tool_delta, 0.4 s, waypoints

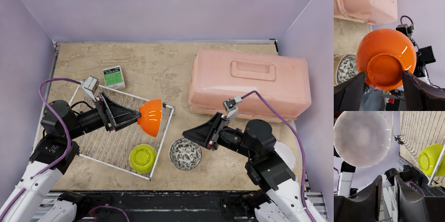R 58 588 142, -84 27 48, 28 96 -4, 18. L -101 555 188, 86 18 48, 26 -96 -10, 55. Camera 847, -1 94 34, 100 1 0

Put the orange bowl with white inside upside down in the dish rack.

R481540470449512505501 L501454509544495522483
